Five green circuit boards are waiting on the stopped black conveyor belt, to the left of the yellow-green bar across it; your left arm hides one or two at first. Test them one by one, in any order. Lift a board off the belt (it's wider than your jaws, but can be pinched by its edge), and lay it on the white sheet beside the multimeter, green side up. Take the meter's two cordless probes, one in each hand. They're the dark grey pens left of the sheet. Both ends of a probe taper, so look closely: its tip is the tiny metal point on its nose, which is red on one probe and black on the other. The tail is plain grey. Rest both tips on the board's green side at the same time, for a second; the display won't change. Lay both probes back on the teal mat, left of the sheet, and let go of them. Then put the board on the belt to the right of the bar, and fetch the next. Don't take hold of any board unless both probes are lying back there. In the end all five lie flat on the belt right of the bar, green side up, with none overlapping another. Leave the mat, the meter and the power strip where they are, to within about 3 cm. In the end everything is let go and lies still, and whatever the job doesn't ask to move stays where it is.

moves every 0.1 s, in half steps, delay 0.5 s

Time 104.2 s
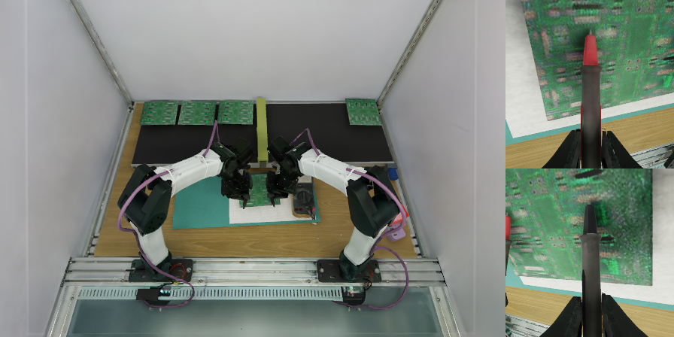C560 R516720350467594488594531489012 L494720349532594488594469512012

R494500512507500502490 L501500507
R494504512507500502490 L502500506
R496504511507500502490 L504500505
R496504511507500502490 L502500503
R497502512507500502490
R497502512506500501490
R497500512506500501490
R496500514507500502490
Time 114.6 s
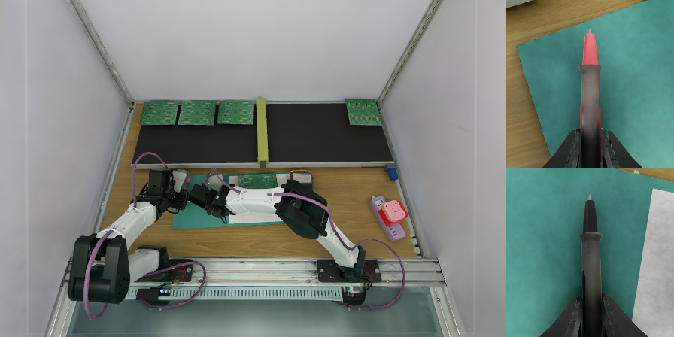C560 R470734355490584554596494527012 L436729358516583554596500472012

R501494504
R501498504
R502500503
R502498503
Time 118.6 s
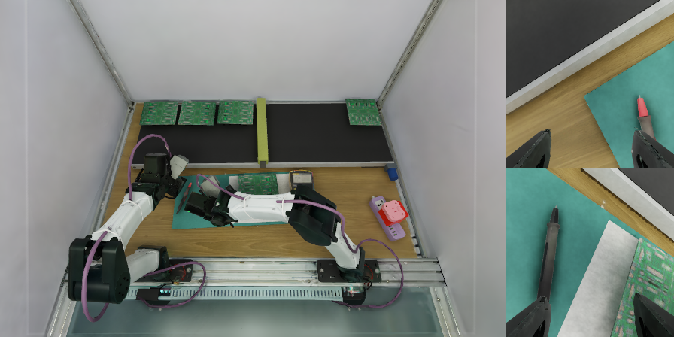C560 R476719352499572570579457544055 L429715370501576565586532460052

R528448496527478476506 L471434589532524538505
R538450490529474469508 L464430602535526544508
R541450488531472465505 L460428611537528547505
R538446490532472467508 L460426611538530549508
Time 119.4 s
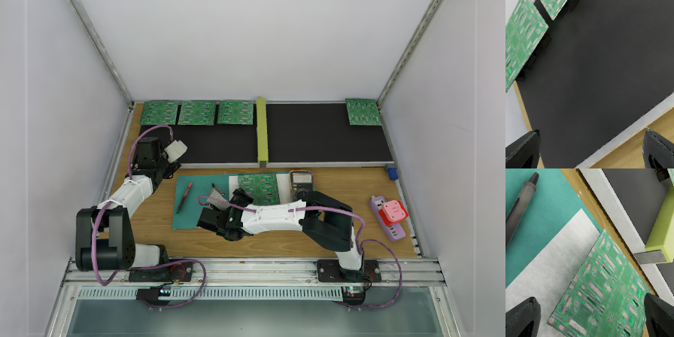C560 R487716348500557582552430549068 L421708390494563578564562455065

R522448493535474480506 L464426607536534553505
R525476503531478481508 L465426604538532552508
R527502512526484482505 L466428603537530550506
R520508515520490484500 L475434581534524540500
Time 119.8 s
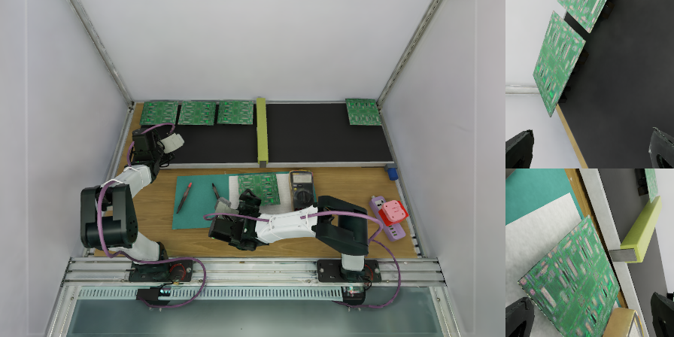C560 R494714345498547588530416545077 L414706403492553585544578455074

R512522516510492487500 L480462574528520532500
R505532516504496489500 L485482565524516527500
R508536517499498488500 L487490558519512521500
R508528514499500488500 L492498542514508514500
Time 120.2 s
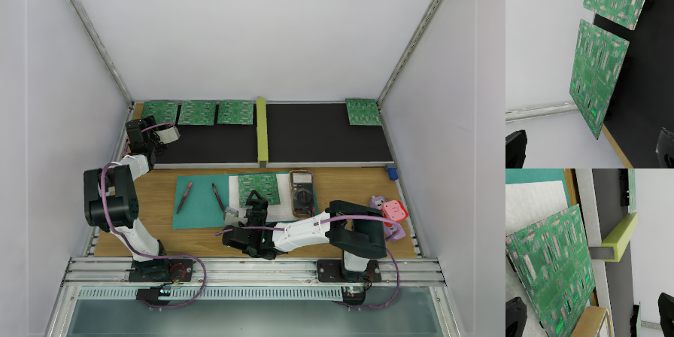C560 R500714344491536593511408537087 L407703417493542591520590460084

R505512509498500491500 L497492528512506509500
R502506506498498494500 L499484524511504504500
R504506505498500494500 L499486521510504503500
R504508505497500492500 L500488520507502502500
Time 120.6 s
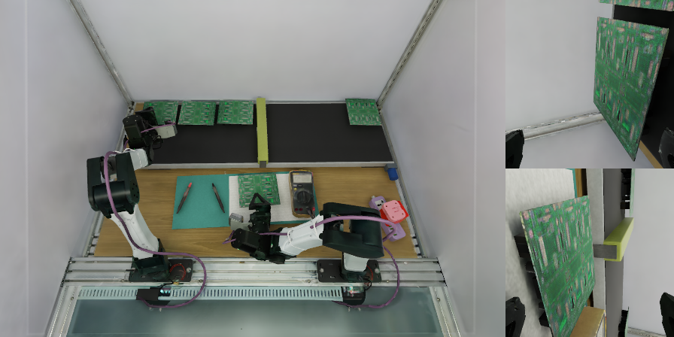C560 R503719344489532594502405532088 L404705427495534594505594466086

R505508506498500491500 L500488520507502502500
R504506505498500494500 L501488517507502502500
R504504505498500494500 L500488516504502502500
R504502505 L501488514
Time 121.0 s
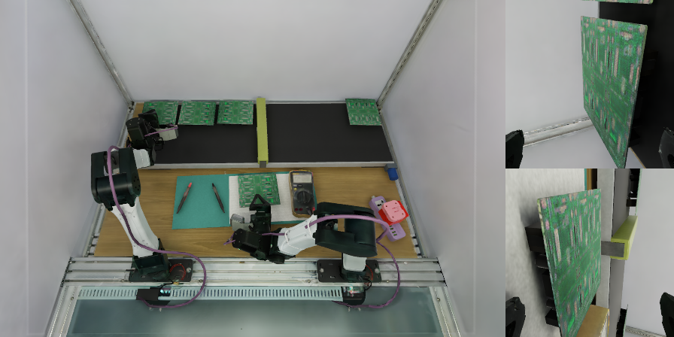C560 R504722344490532594498405532088 L403710429495534594502594466086

R504502505 L500488513503502500500
R504502505 L500486513
R502502506 L500484513
R501502504 L501482514
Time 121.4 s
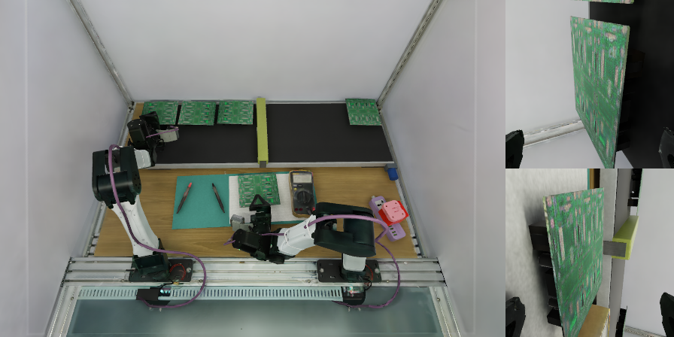C560 R504722344491532594497405532088 L403713429496535593503593465086

L501482514
R496500501 L501482514
R494498499 L501482514
R497498500 L501484512
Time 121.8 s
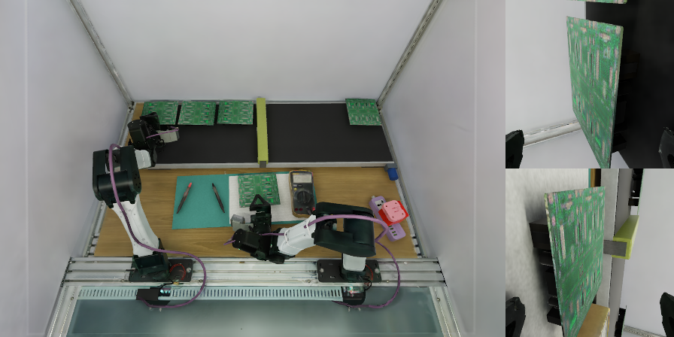C560 R505722345492533594496405532088 L403714429496536593503593464086

R497498500 L502490509
R496496501 L502498503
R497496500
R497496500 L502504499
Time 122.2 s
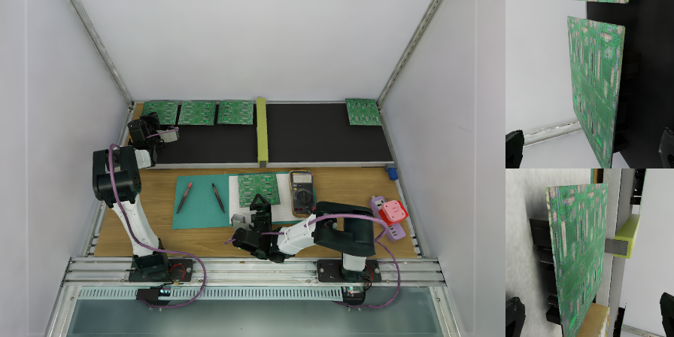C560 R505723345492533594494406533088 L403714430496535593503593465086

R497496500 L502504499
R497496500
R497496500
R497496500
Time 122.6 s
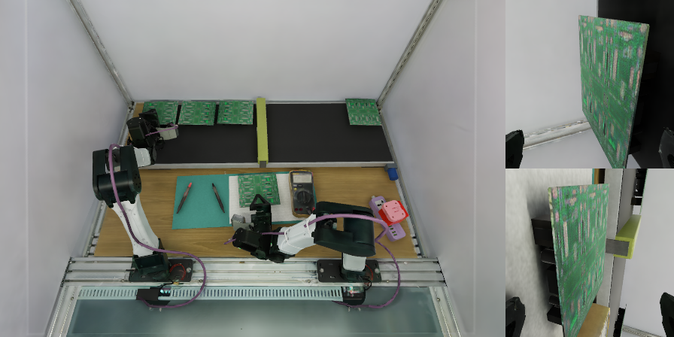C560 R505723345492534594494406533088 L403711431496534594502594466086

R497496500
R497496500
R492500509501500504500
R486502518501500507500
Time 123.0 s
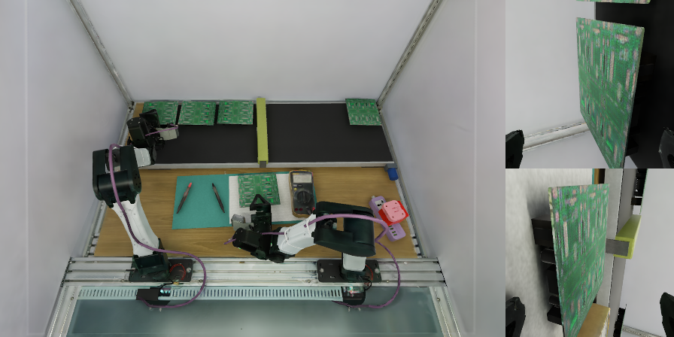C560 R505723345492534594494406533088 L403712431496534594503594466086

R486502524501500507500
R485502527501498507500
R486502521
R486500518
R491502517
R495504517500498500500
R501504514500500497500
R504502512501500494500
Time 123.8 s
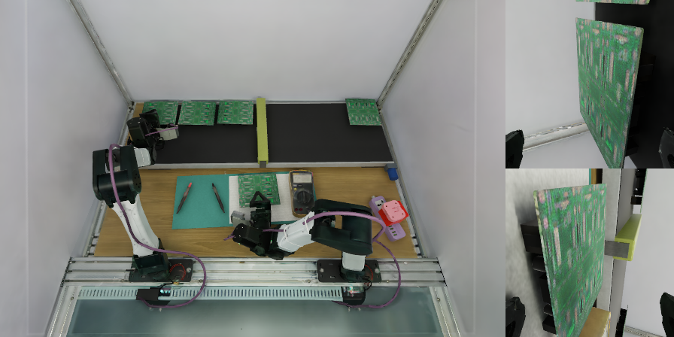C560 R505723348492534594496406533088 L403712431496534594503594466086

R502502509
R499502506
R498502504
R497502502
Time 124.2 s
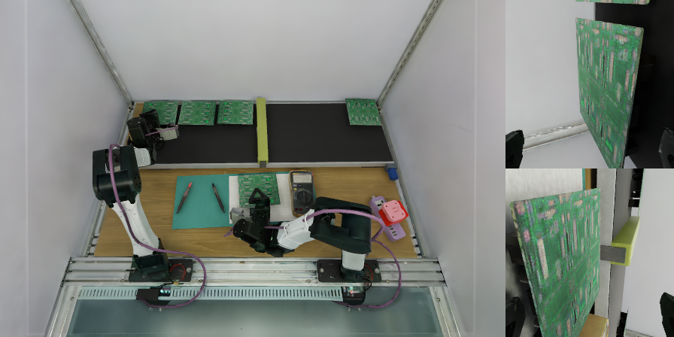C560 R504722351491533594497406533088 L403712431496534594503594466086

R497502502
R497502502
R497502502
R497502502
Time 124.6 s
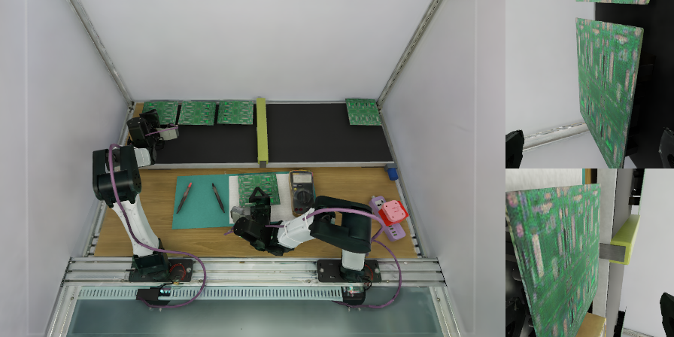C560 R505722351492533594495406533088 L403712431496534594503594466086

hold
hold
hold
hold
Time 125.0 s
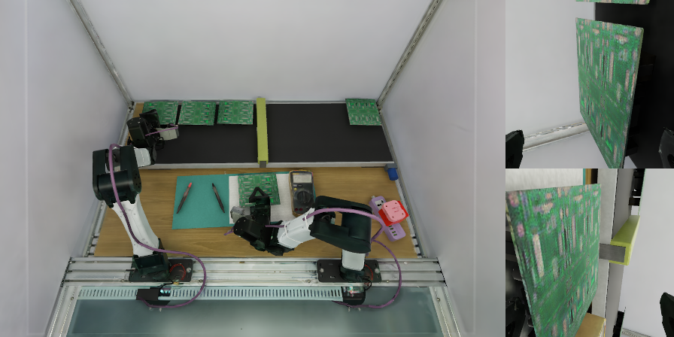C560 R504722351492533594495406533088 L403712431496534594503594466086

hold
hold
R502502499500500500460
R502500499500500500460
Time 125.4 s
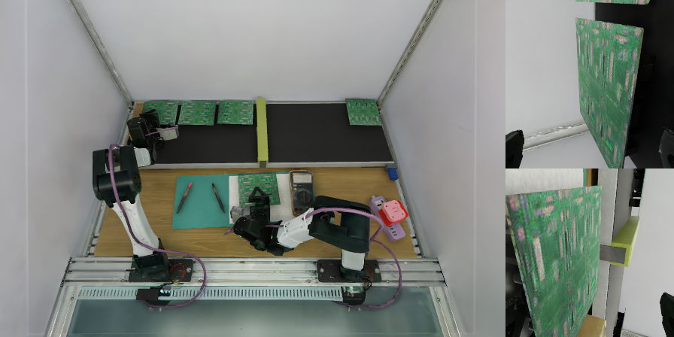C560 R504723352492533594495406533088 L403712431496534594503594466086

R502500499500500500460
R503500500500500500460
R503500500500500500460
R503500500500502500476
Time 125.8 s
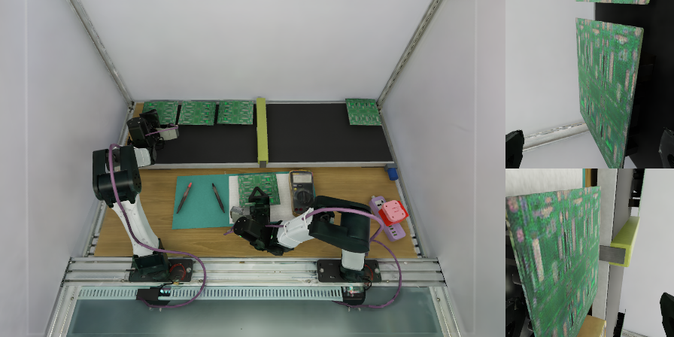C560 R504723352492533594495406533074 L403712431496534594503594466086

R503498500500502500495
hold
hold
hold
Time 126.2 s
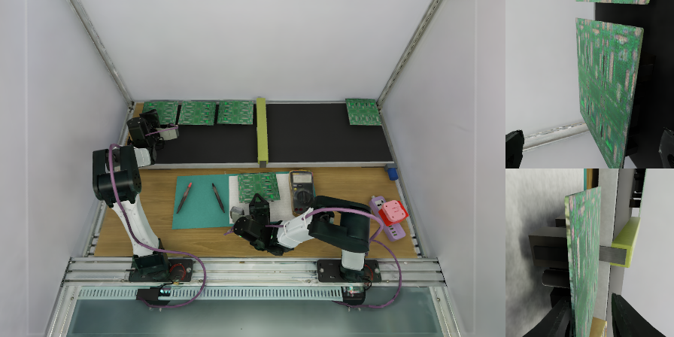C560 R504723352492534594495406533015 L403712431496534594503594466086

R506494495498500491498
R513486490498500484498
R522466486496500478498
R531448481495500471498
R528426483494500477498
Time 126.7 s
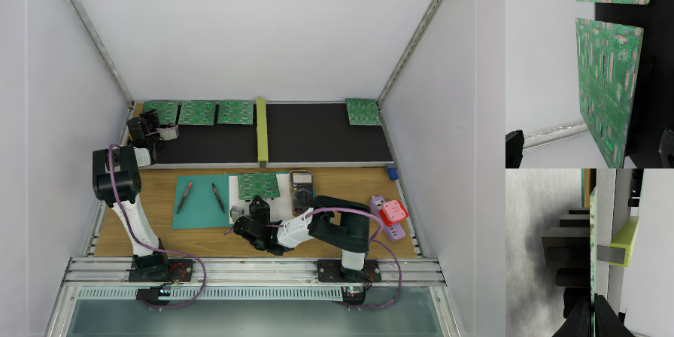C560 R504723352492533594496406533003 L403712431496534594503594466086

R520410490496500485498
R508402494
R498398504502496509498
R493400513504494518498
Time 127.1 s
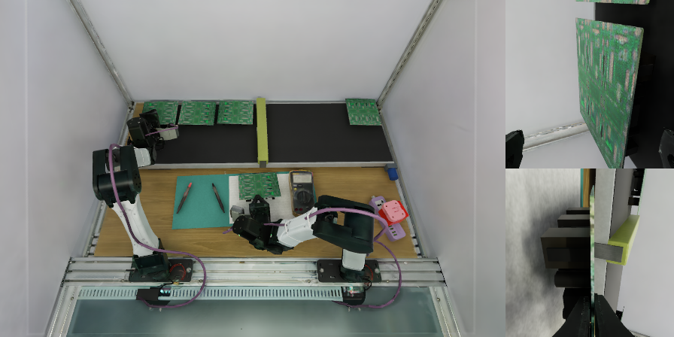C560 R505720352494535593492406534003 L403712431496534594503594466086

R488398520504492525498
R487414523506494523498
R497420541509494524498
R507430558511492524498
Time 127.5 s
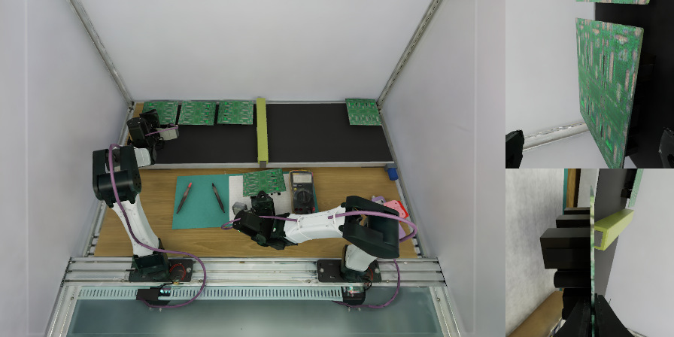C560 R508709351496538592484409537002 L403712431496534594503594466086

R514428573514490527498
R529442576516490523498
R536458571514490514498
R538472567513488510498
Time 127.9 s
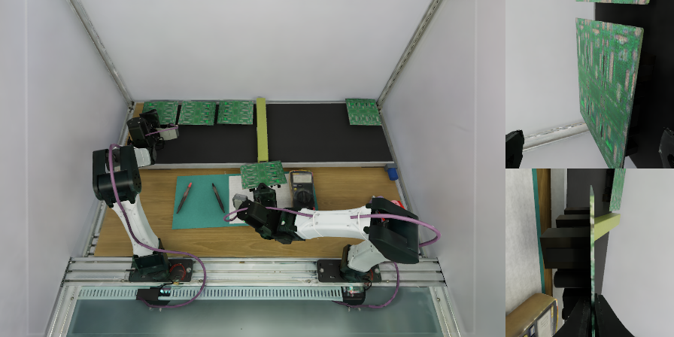C560 R508699353491539592490408538002 L403712431496534594503594466086

R519474544512488509498
R517474545512488509498
R517470550512488509498
R528472565512490509498
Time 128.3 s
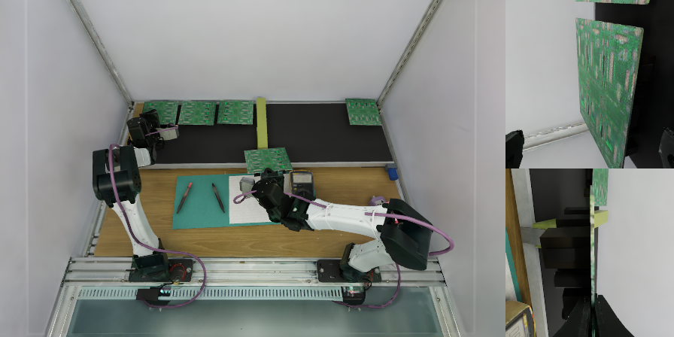C560 R513693364488536592497407536002 L403712431496534594503594466086

R528474555513494507498
R524474553513492507498
R519474554513488507498
R528474567513490507498
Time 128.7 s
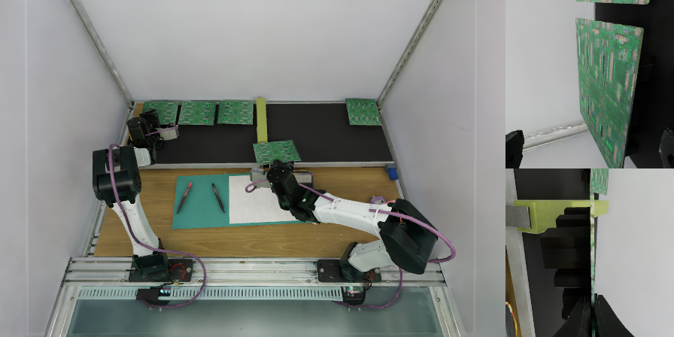C560 R520694373488537592495407537002 L403712431496534594503594466086

R526472559515492506498
R521466560516492508498 L501506502
R517458563519490508498 L501514504
R527454576519490508498 L502520506
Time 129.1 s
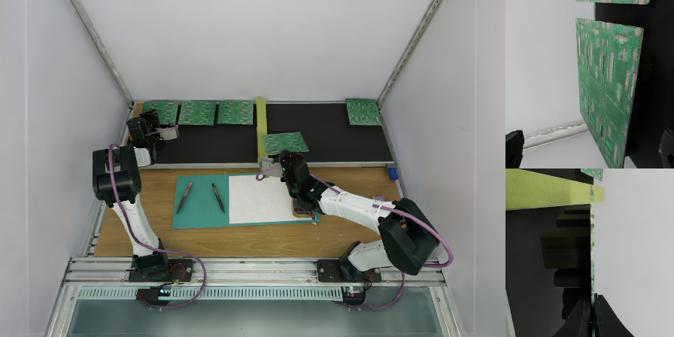C560 R527693382489537592495407537002 L403712431496534594503594466086

R520446568520494510498 L499518506
R517438570523492510498 L499508506
R514434573526490510498 L498496507
R526438584525492509498 L500492510
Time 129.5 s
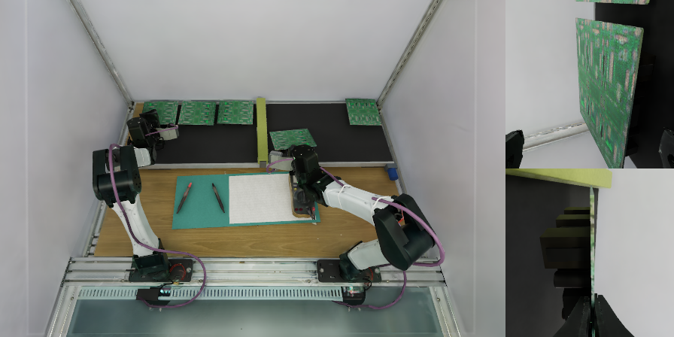C560 R536697389490541591494409540002 L403712431496534594503594466086

R524438573523494507498 L497492510
R524440573522494506498 L499492511
R521442572522492506498 L497492512
R530448583519492505498 L497490512
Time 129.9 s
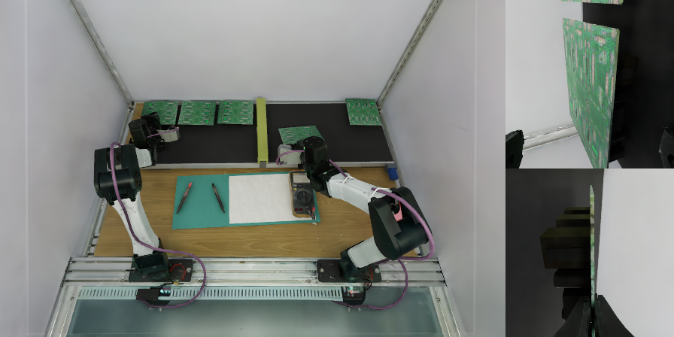C560 R543699397491543590494410543002 L403716431497536593503593464086

R525452567520494502498 L496492511
R528454567518492504498 L497494510
R524454570517492502498 L499494511
R534456582517492502498 L499494511
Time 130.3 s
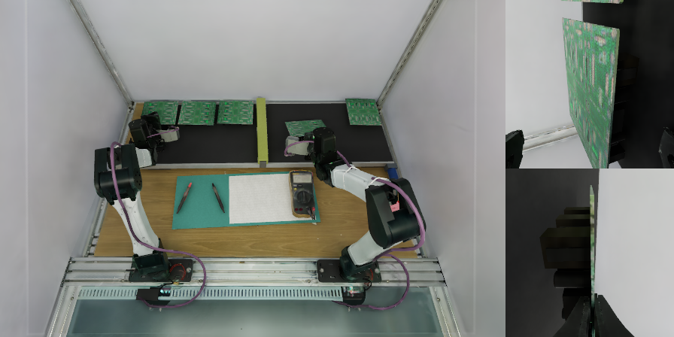C560 R551700406492544590495410543002 L403716431497536593503593464086

R528456567517494502498 L497494510
R528454565518492501498 L497494510
R525450567520492502498 L497494510
R531442582524492501498 L497494512
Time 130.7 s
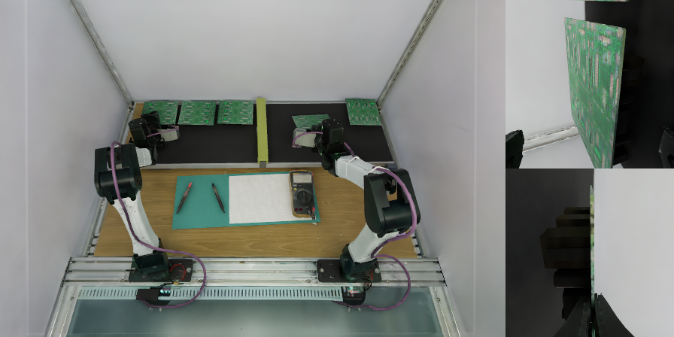C560 R558701415494544589496410544002 L403716432497535593503594465086

R528442572524494501498 L497494510
R531448572527496499498 L499496511
R529450576530496499498 L497498510
R529450582534494498498 L499498511498500501500
